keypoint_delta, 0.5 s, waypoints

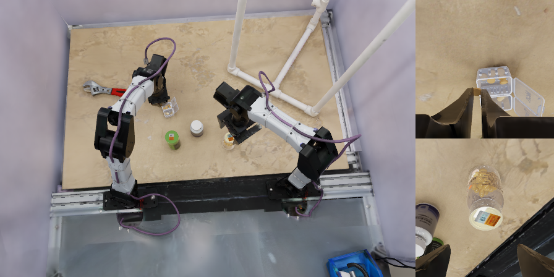R 74 1076 322, 1 100 0, 59 -1 -81, 68. L -191 1169 475, -5 98 21, 98 0 20, 9. Camera 1215, -1 96 27, 100 1 0

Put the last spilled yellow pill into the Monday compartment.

R500500500497500504502500497 L513505502495502496504501498
